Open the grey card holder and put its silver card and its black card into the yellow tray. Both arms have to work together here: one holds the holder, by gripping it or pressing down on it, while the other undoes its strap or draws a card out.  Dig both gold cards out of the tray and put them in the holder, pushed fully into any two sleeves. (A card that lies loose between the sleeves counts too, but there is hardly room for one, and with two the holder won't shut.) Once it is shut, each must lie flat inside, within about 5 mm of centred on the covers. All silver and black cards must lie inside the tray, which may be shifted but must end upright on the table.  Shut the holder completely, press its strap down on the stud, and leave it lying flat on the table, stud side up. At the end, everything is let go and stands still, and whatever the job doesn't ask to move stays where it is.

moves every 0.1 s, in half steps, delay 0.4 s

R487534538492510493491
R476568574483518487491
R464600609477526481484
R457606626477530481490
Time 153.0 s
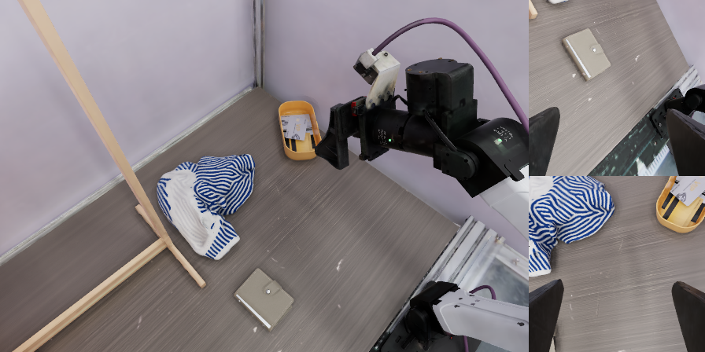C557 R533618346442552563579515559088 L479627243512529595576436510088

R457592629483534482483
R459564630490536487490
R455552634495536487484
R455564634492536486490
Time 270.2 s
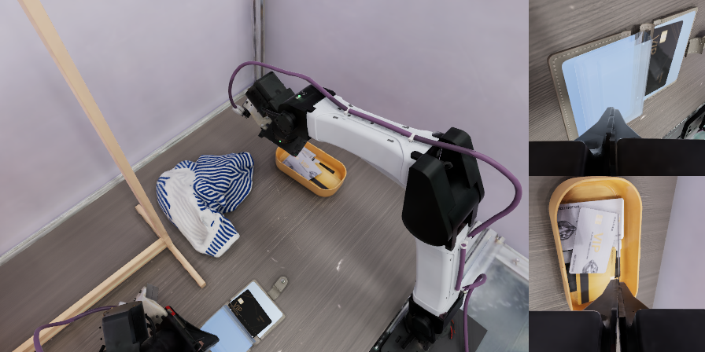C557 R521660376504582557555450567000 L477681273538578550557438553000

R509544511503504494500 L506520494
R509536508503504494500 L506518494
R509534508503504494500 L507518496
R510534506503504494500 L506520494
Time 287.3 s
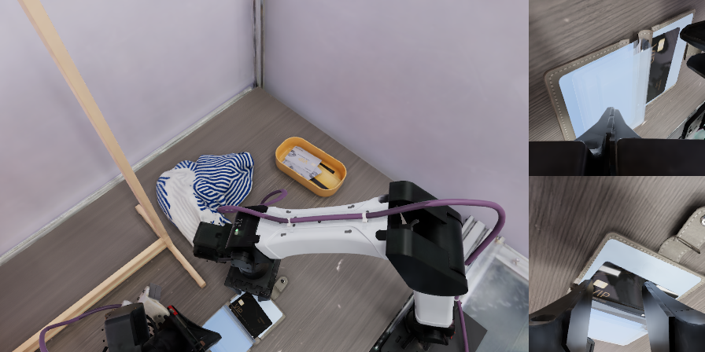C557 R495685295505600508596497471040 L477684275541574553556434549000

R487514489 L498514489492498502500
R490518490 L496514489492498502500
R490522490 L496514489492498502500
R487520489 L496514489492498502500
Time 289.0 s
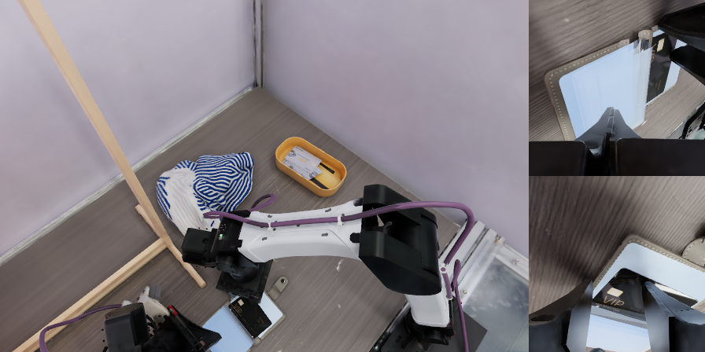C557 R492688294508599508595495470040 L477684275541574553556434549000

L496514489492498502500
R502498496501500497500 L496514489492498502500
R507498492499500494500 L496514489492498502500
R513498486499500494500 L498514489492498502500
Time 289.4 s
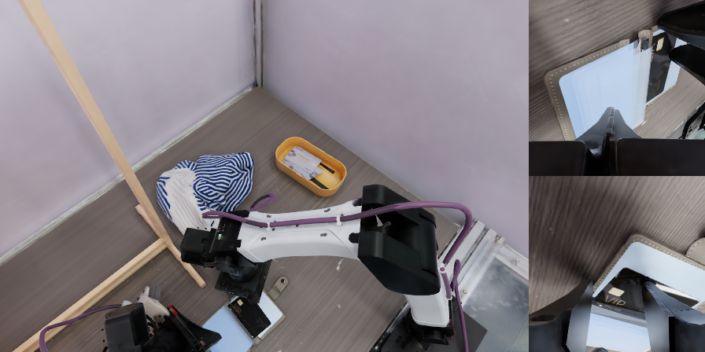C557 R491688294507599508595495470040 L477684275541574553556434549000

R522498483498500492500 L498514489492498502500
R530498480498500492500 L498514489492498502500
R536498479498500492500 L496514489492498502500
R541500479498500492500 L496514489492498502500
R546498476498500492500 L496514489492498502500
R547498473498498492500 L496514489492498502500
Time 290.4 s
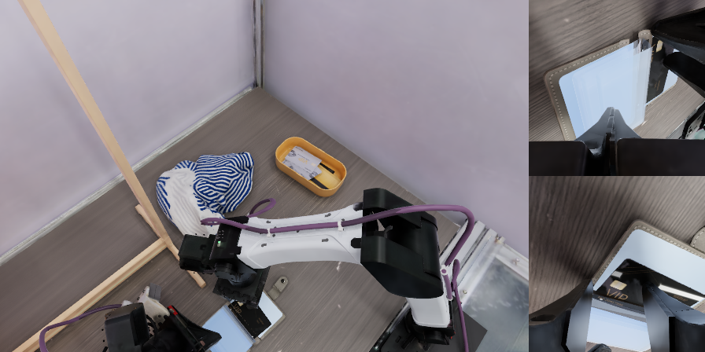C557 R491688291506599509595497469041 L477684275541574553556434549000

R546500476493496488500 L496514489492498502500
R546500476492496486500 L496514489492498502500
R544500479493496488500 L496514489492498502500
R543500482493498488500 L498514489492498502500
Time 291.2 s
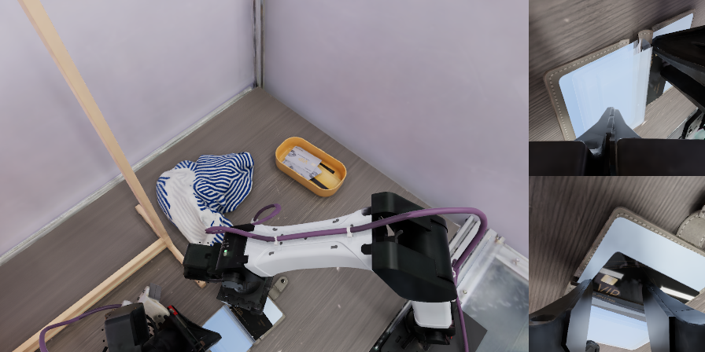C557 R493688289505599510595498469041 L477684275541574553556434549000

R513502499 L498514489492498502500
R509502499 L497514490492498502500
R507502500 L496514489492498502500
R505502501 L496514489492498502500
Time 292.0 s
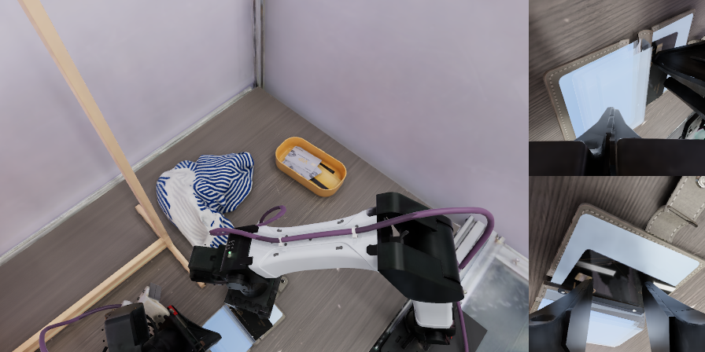C557 R497687287510599507595493469041 L477684275541574553556434549000

L496514489492498502500
L496514489492498502500
R492492502500512504500 L496514489492498502500
R484482505500524507500 L496514489492498502500
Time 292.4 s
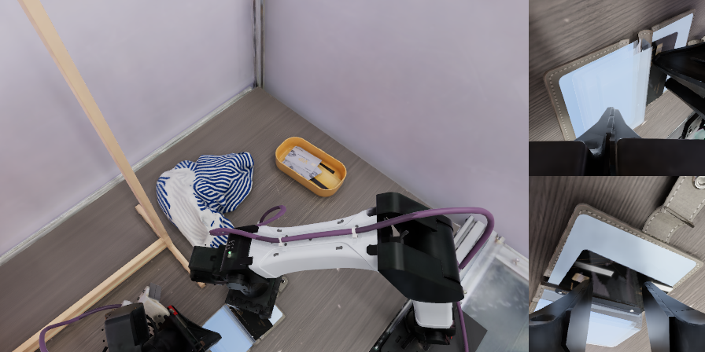C557 R497687287510599506595492470041 L477684275541574553556434549000

R476484511500524507500 L496514489492498502500
R468484521500520507500 L496514489492498502500
R459486526501514509500 L498514489492498502500
R450486529500512512500 L498514489492498502500
R440488532502510515500 L498514489492498502500
R444494528503510517500 L496514489492498502500
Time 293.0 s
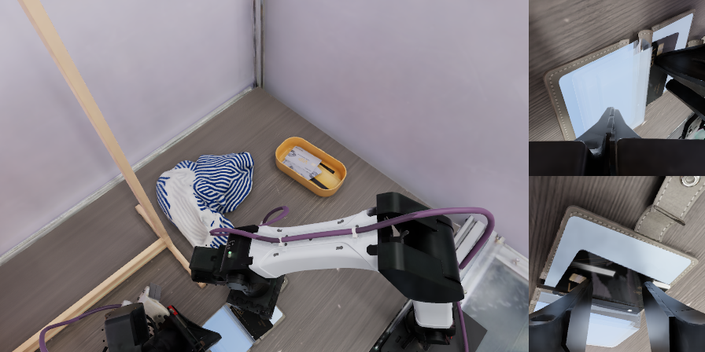C557 R499687287513599506594490466041 L477684275541574553556434549000

R448500521501508518500 L496514489492498502500
R451506519501508518500 L496514489492498502500
R451512519503508517500 L496514489492498502500
R451510519503508517500 L497514488492498502500
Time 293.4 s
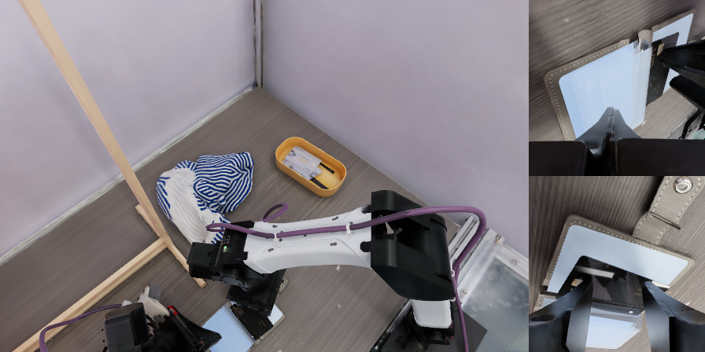C557 R498687288516599505593487465041 L477684275541574553556434549000

R453510518503508517500 L498514489492498502500
R453510518503508517500 L498514489492498502500
R453510518503508517500 L496514489492498502500
R451510519503508517500 L496514489492498502500
R451510519503506517500 L496514489492498502500
R453510518503506517500 L498514489492498502500
R453510518503506517500 L496514489492498502500
R453510518504506519500 L496514489492498502500
R464496514504506519500 L496514489492498502500
R475484510504506519500 L498514489492498502500
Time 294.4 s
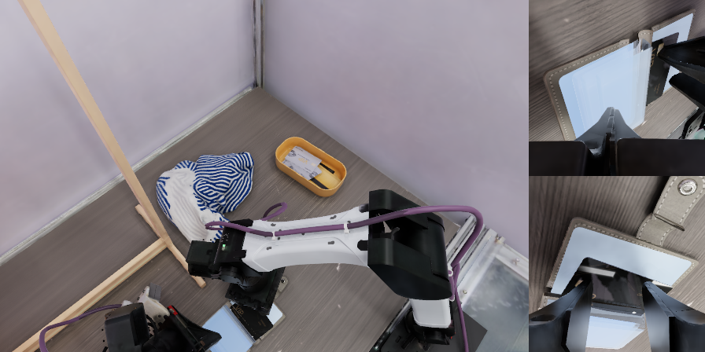C557 R498687288516599505592487464041 L477684275541574553556434549000

R473482509504506519500 L498514489492498502500
R469480511503506517500 L496514489492498502500
R464480514504506514500 L496514489492498502500
R458482515504506514500 L496514489492498502500
R453482518504506514500 L498514489492498502500
R451484519504506514500 L498514489492498502500
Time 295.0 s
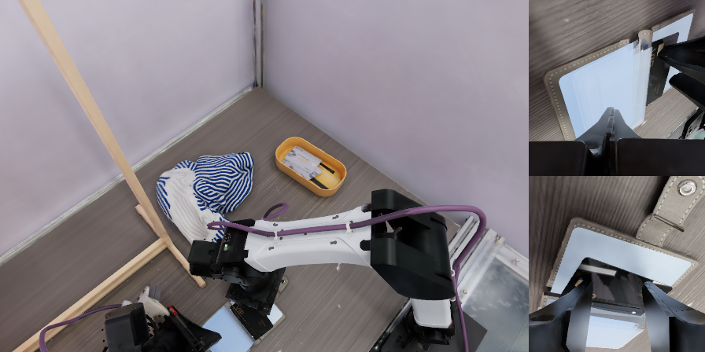C557 R498687288515599505593488464041 L477684275541574553556434549000

R454486517504506514500 L497514488492498502500
R462486515504506514500 L496514489492498502500
R465486516504506514500 L496514489492498502500
R465484516504506514500 L496514489492498502500
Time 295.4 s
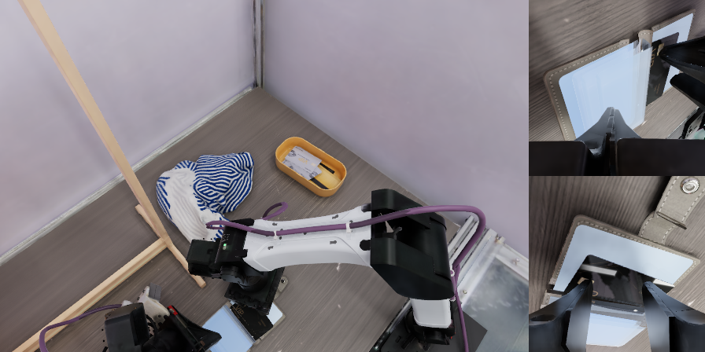C557 R497687289514599505593488464041 L477684275541574553556434549000

R465484516504506514500 L497514488492498502500
R466486513504506514500 L498514489492498502500
R471490510503504512500 L498514489492498502500
R480494505502502508500 L496514489492498502500
R488496503 L496514489492498502500
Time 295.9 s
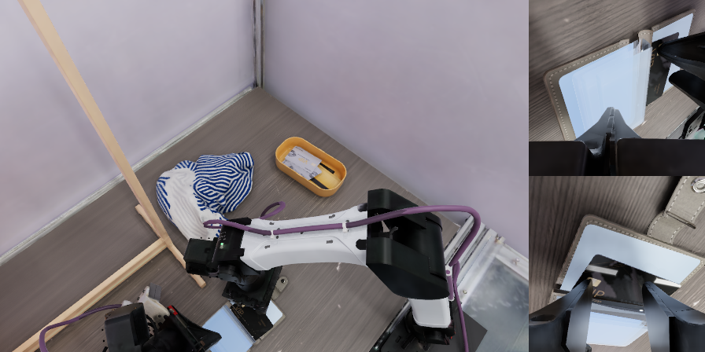C557 R495686289513599505592489463041 L477684275541574553556434549000

R492496502 L496514489492498502500
L498514489492498502500
L496514489492498502500
L496514489492498502500
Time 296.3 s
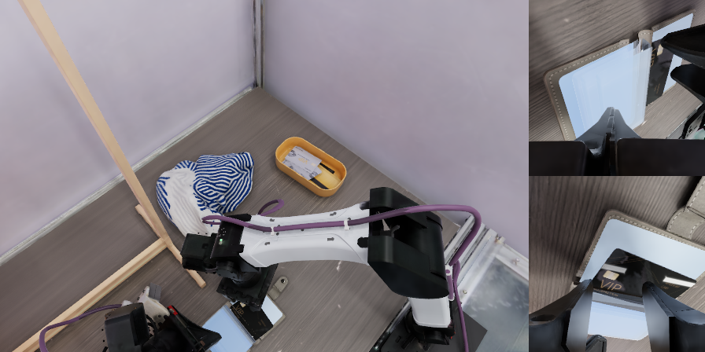C557 R492685290509599505592493462041 L477684275541574553556434549000

R503504501 L496514489492498502500
R503508501 L498514489492498502500
R503514501 L498514489492498502500
R503518501 L496514489492498502500
R507522500499502498500 L496514489492498502500
R510526501 L496514489492498502500
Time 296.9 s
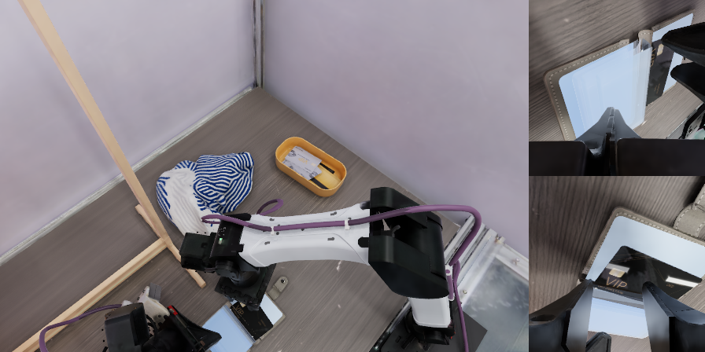C557 R491685291508600506592495462041 L477684275541574553556434549000

R513526499499502494500 L498514489492498502500
R517524497498500492500 L497514488492498502500
R519524496498500492500 L496514489492498502500
R519522496498500492500 L496514489492498502500
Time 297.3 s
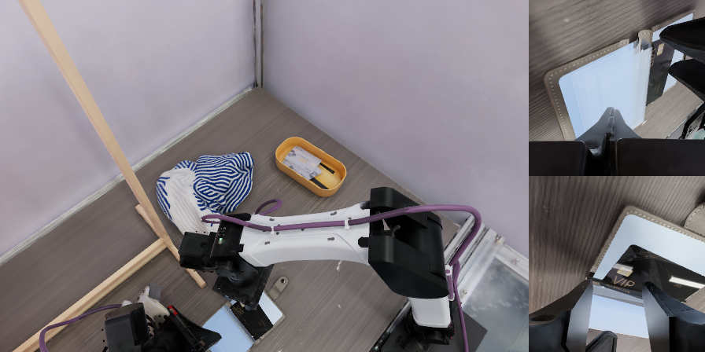C557 R490685291505600506592498461041 L477684275541574553556434549000

R519520496498500492500 L496514489492498502500
R520520495498500492500 L498514489492498502500
R518518494498500492500 L497514490492498502500
R512512497 L498514489492498502500
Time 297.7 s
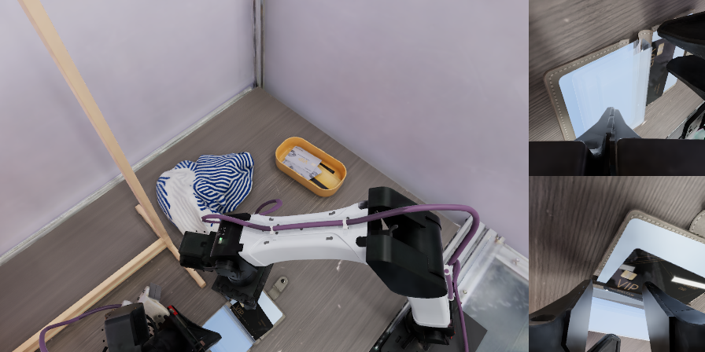C557 R489686291505600506592498461041 L477684275541574553556434549000

R503504498 L496514489492498502500
R503504498 L496514489492498502500
R503504498 L496514489492498502500
R503504498 L496514489492498502500
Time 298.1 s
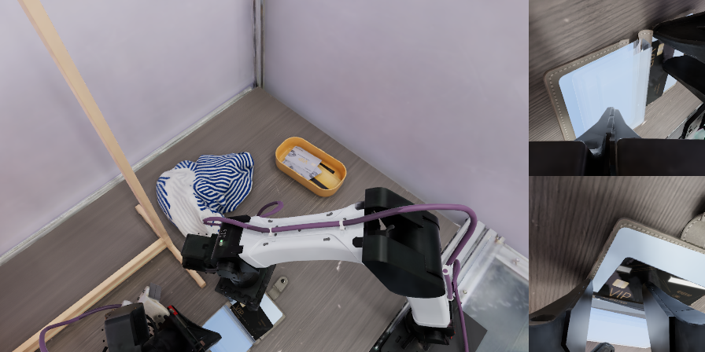C557 R491688291508600506592495461041 L477684275541574553556434549000

R503504498 L498514489492498502500
R503504498 L498514489492498502500
R503504498 L498514489492498502500
R503504498 L496514489492498502500
R503504498 L496514489492498502500
R509502495 L496514489492498502500
R514502492 L496514489492498502500
R518502487 L496514489492498502500
R522502485 L496514489492498502500
R527502482 L498514489492498502500
R531502482 L498514489492498502500
R536502479498498492500 L498514489492498502500
R540502477498498489500 L496512489492498502500
R544502472498496489500 L496512489492498502500
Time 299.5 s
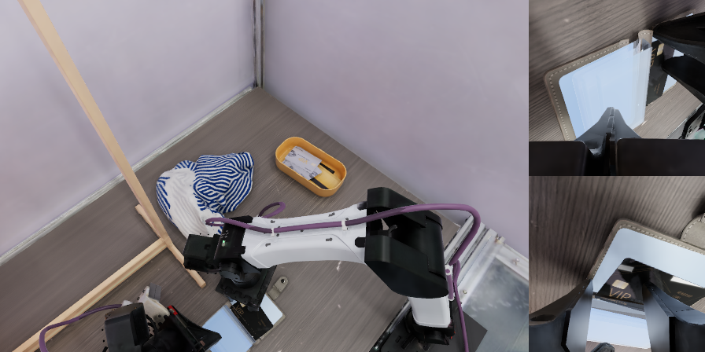C557 R491688291506600506592497460041 L477684275541574553556434549000

R549502469497496488500 L496512489492498502500
R553502467497494488500 L496512489492498502500
R553502465495492484500 L496514489492498502500
R552502466495492484500 L496512489492498502500
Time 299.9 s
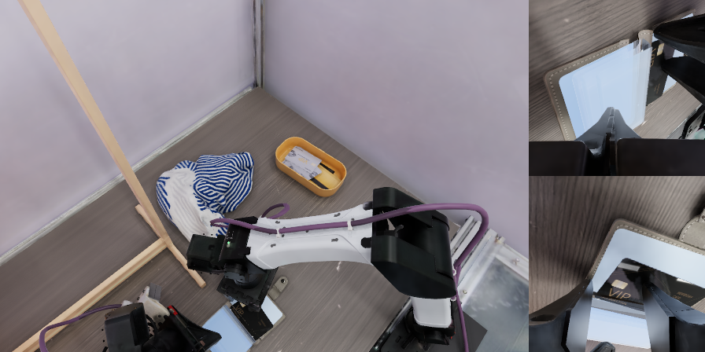C557 R492688291504600506591499458041 L477684275541574553556434549000

R549502469497492483500 L498514489492498502500
R547502470497492483500 L498514489492498502500
R546502471495490484500 L497514490492498502500
R544502472495490484500 L496512489492498502500
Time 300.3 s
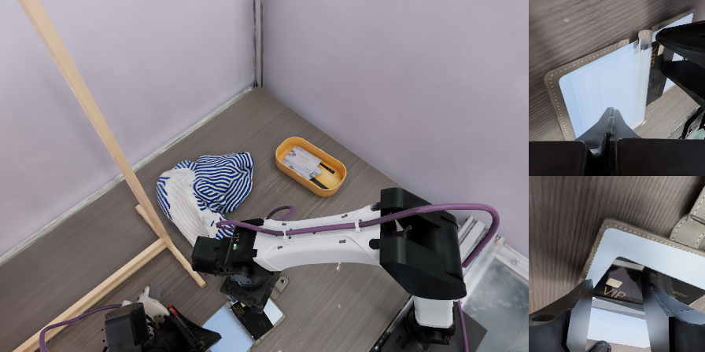C557 R493688290502600507590501456040 L477684275541574553556434549000

R544502472495490484500 L496512489492498502500
R544502472495490484500 L496512489492498502500
R544502472495490484500 L497512490492498502500
R536498482496490481500 L496514489492498502500
R528494488495490480500 L498514489492498502500
R524492493495490480500 L496514489492498502500
R519492493494490482500 L498512489492498502500
R515490498496490486500 L496514489492498502500
R511488498496490489500 L496512489492498502500
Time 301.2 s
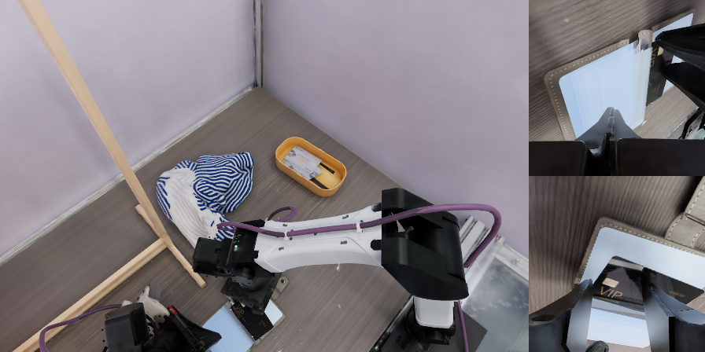C557 R493688290503600506590500456040 L477684275541574553556434549000

R507486500496490489500 L496512489492498502500
R503486505497492490500 L496514489492498502500
R501484509496492493500 L497512490492498502500
R499484510497494495500 L497512490492498502500
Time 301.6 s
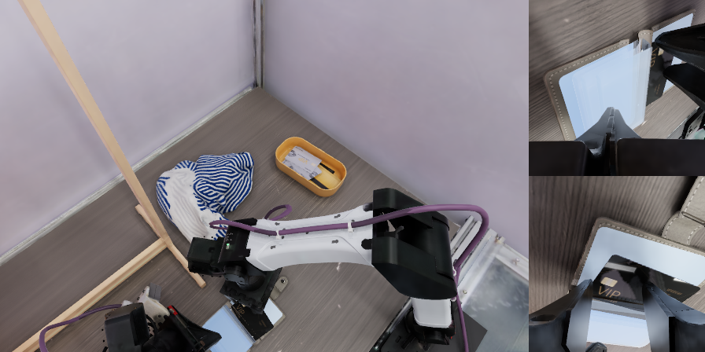C557 R494688290508600505590495457041 L477684275541574553556434549000

R498484508499494498500 L498512489492498502500
R498484508 L496514489492498502500
R498486508 L496514489492498502500
R498486508 L496514489492498502500
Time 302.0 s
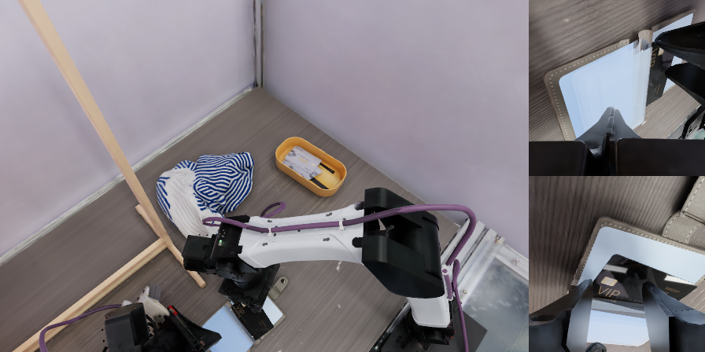C557 R494687290513599503591490460041 L477684275541574553556434549000

R497486506 L497514490492498502500
R497486506 L498512489492498502500
R497486506 L496514489492498502500
R496486505 L496512489492498502500
R493488504 L496512489492498502500
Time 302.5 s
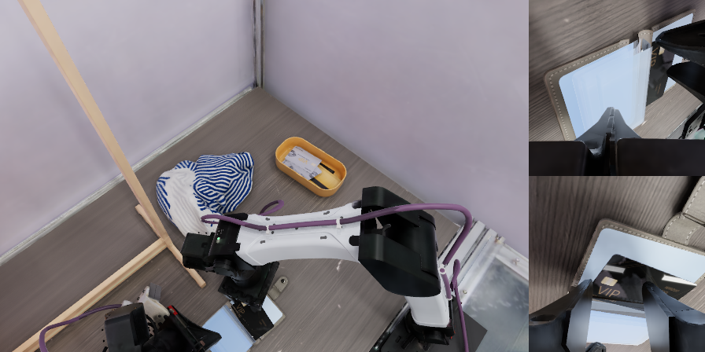C557 R494687290513599503591489460041 L477684275541574553556434549000

R491490501 L498512489493498504500
R493492500 L498514489492498502500
R495494499 L496514489492498502500
R495494499 L496514489492498502500
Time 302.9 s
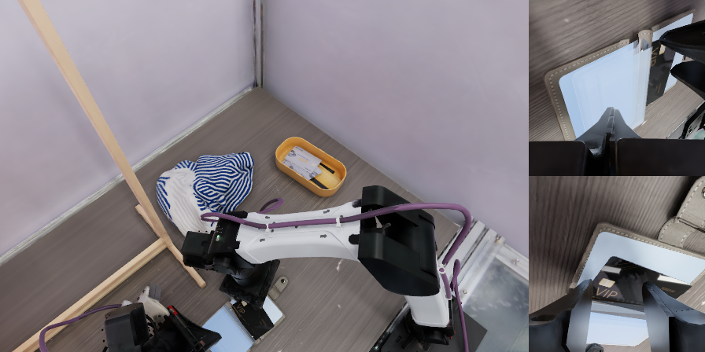C557 R495687291515599503591487461041 L477684275541574553556434549000

R495494499 L496514489492498502500
R495494499 L496514489492498502500
R495494499 L496514489492498502500
R495494499 L496514489493498504500
R496494500 L498514489492498502500
R496494500 L498514489492498502500
R496494500 L496514489492498502500
R496494500 L496514489492498502500
R496496500 L496514489492498502500
R496496500 L496512489493498504500
L496514489492498502500
L496514489492498502500
L496514489492498502500
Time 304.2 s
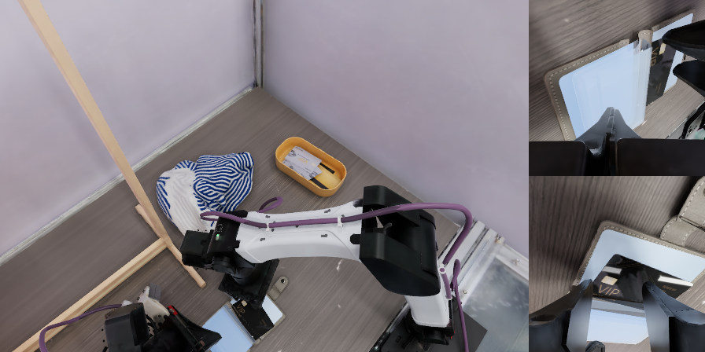C557 R494686291514599504592488462041 L477684275541574553556434549000

L498514489492498502500
R500506500 L498514489493498504500
R500510500501502497500 L496514489492498502500
R501514502 L496514489492498502500
R501520502 L496514489492498502500
R502520503 L497514490493498504500
R503518501 L496514489493498504500
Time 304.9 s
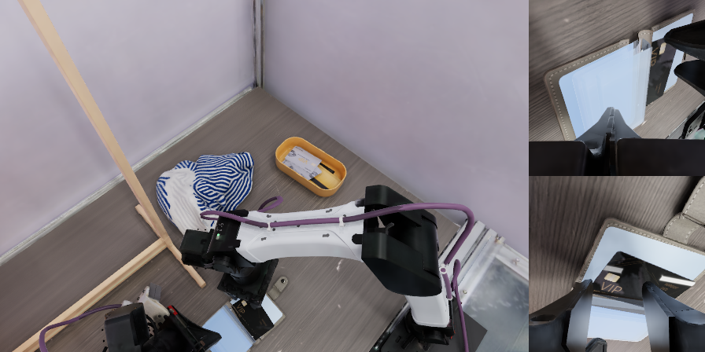C557 R493686292513599504592490462041 L477684275542574553556434549000

R505518501 L496514489492498502500
R507518500499500494500 L496514489492498502500
R507518500499500494500 L496514489492498502500
R506518499499500494500 L497514490492498502500
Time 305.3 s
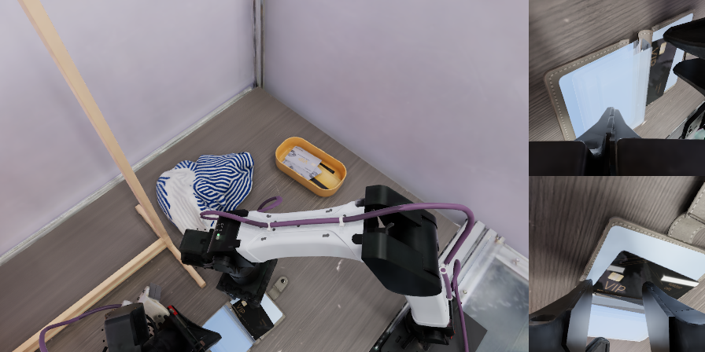C557 R493686292512599504592491462041 L477684275542574553556434549000

R506518499499500494500 L496514489492498502500
R506518499499500494500 L496514489492498502500
R506516499 L496514489492498502500
R504508500 L498512489492498502500
L498514489492498502500
L498514489492498502500
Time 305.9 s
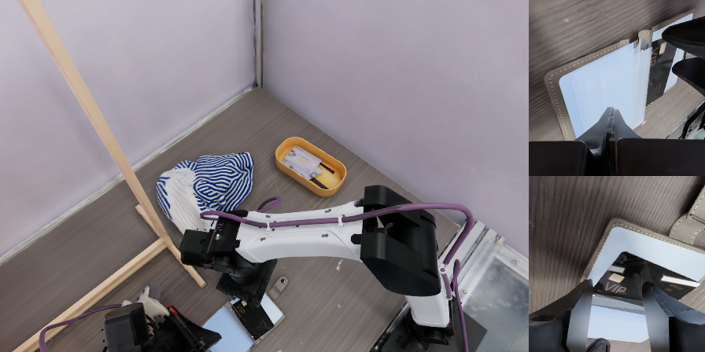C557 R493686292512599504592490462041 L477684275542574553556434549000

L496512489492498502500
L496512489492498502500
L496514489493498504500
L496514489492498502500
L496514489492498502500
L496512489492498502500
L496512489492498502500
L497514490492498502500
L496514489492498502500
R508502498 L498512489492498502500
R513502495 L496514489492498502500
R518502494 L496514489492498502500
R523502491 L496514489492498502500
R528502488 L498514489492498502500
R533502485 L498514489492498502500
R532500488 L496512489492498502500
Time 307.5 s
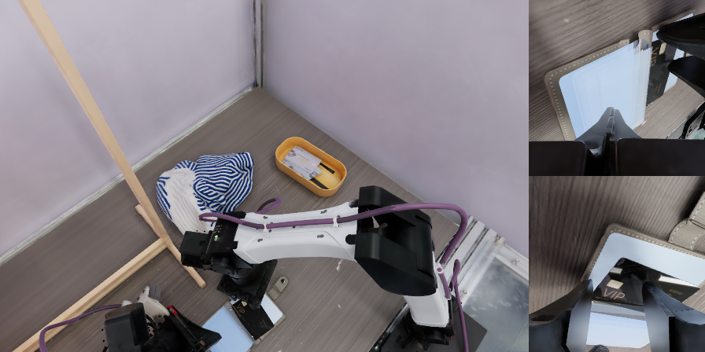C557 R493688292513599504592489462041 L477684275542574553556434549000

R533500490498500492500 L496514489492498502500
R532500491499502491500 L496512489492498502500
R532500491499500491500 L498514489492498502500
R531500489499500491500 L496514489492498502500
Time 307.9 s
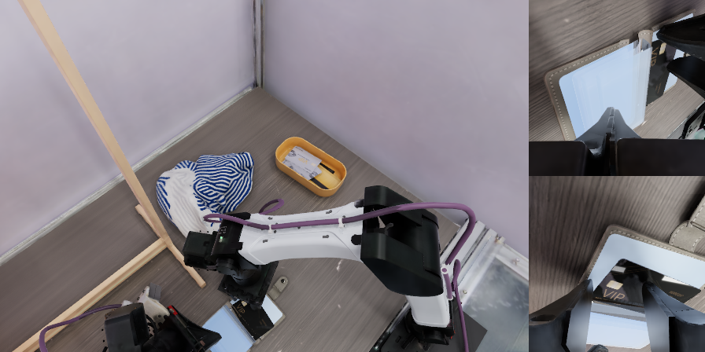C557 R493688292510599504592492461041 L477684275541574553556434549000

R532500491498500489500 L496512489492498502500
R532500491498500489500 L496512489492498502500
R532500491498500489500 L498512489492498502500
R532498491497500488500 L498512489492498502500
R532496491496500486500 L496514489492498502500
R532494491495500484500 L496514489492498502500
R532492491493500481500 L496514489492498502500
R529490490493500481500 L498512489492498502500
R528490488492500479500 L496512489492498502500
R529492486494500482500 L496514489492498502500
R527492487494500485500 L496514489492498502500
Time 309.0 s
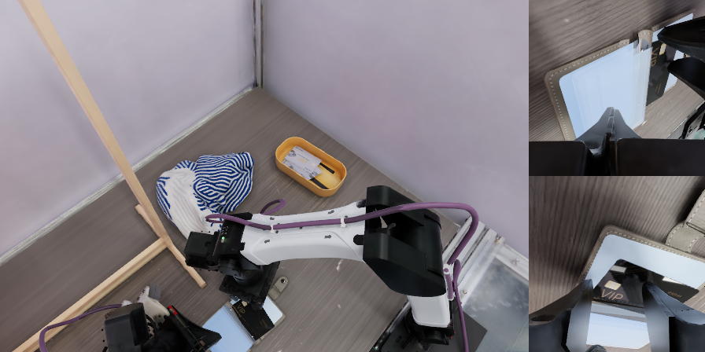C557 R494688291511599504592492461041 L477684275542574553556434549000

R527492487495500487500 L498514489492498502500
R528492488495500487500 L498514489492498502500
R525492488495500487500 L496514489492498502500
R524494489494500490500 L496514489493498504500
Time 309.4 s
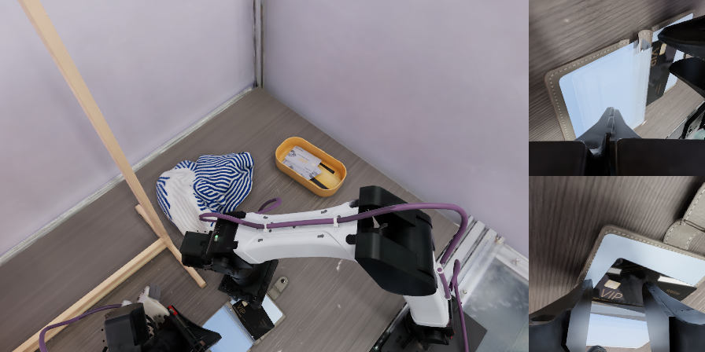C557 R494687291515599503591488461041 L477684275542574553556434549000

R510496494 L496512489493498504500
R495498499 L496514489492498502500
R485498502501500506500 L496514489492498502500
R483500503502500508500 L496514489492498502500
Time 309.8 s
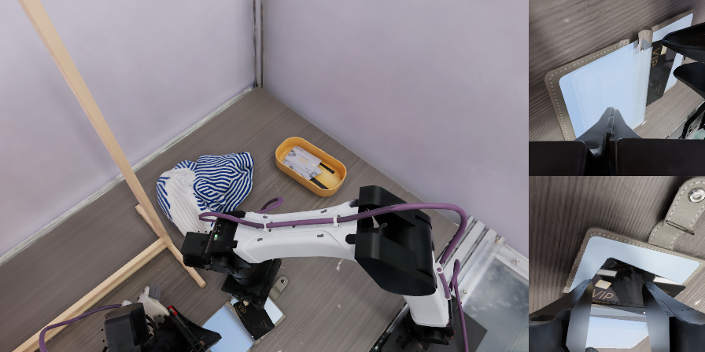C557 R497687291520598502590482461041 L477684275542574553556434549000

R484500505502500508500 L497512490492498502500
R484500505502500508500 L496514489493498504500
R500500500500500500500 L496512489493498504500
R500500500 L496514489492498502500
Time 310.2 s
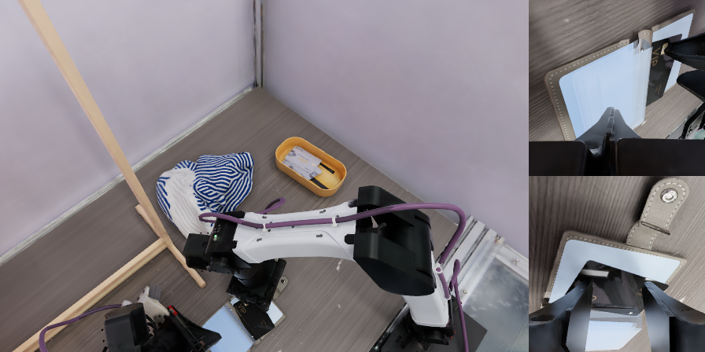C557 R500686290524597500590478461041 L477684275542574553556434549000

L496514489492498502500
L496514489492498502500
L498514489492498502500
L497514490492498502500
L496512489493498504500
L496514489492498502500
L496514489492498502500
L496514489493498504500
L496512489493498504500
L496514489492498502500
R504492500501502502500 L496514489492498502500
R505484501 L496514489492498502500
R509484504504506507510 L497512490493498504500
R512486505507510512510 L496512489493498504500
R513488506509514516516 L496514489492498502500
R510490510512516521509 L496514489492498502500
R505492513513516523514 L496512489493498504500
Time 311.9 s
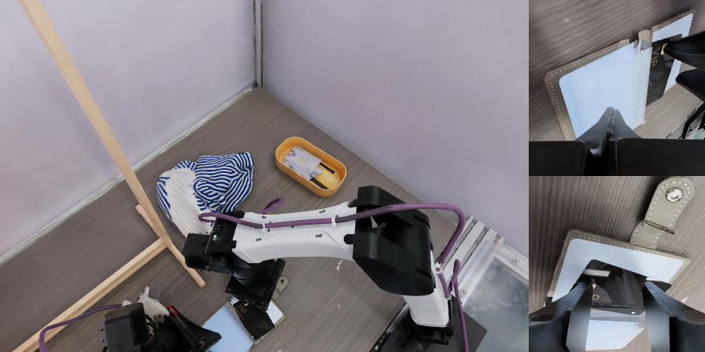C557 R499687290524597500590478461042 L477684275542574553556434549000

R502494515514518524509 L497512490493498504500
R499494519515518526514 L496514489492498502500
R499494522515518526509 L496514489492498502500
R494494522515514522506 L496514489492498502500
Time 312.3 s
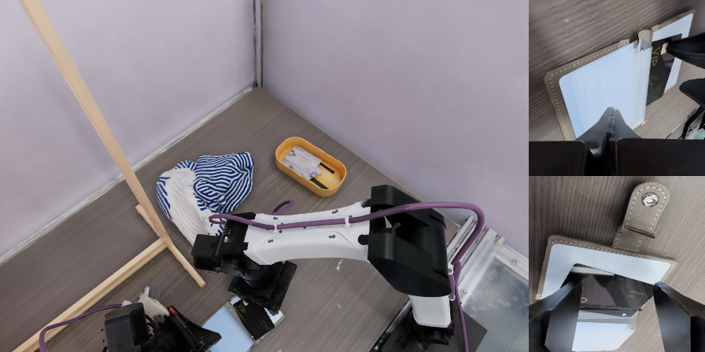C557 R502686289520598501588483457060 L477684275542574553556434549000

R491492521512512516500 L496514489493498504500
R489492520510508513500 L496514489492498502500
R494492517508506509500 L496512489492498502500
R497492515508506509500 L496514489492498502500
